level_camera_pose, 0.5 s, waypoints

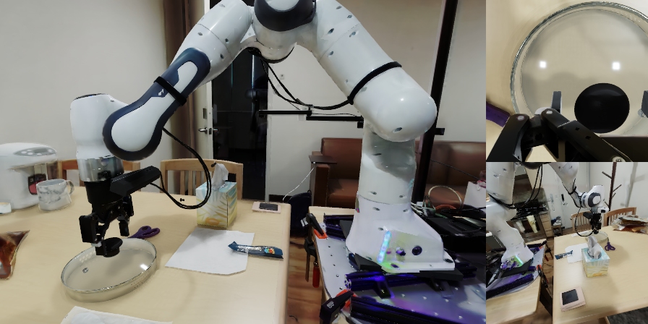R -310 330 533, 3 100 -1, -17 -1 -99, 80. Camera 408, 0 23 97, 100 -1 0
R423582383503600499483499401080

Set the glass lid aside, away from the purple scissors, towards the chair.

R420584383500600499485499401080
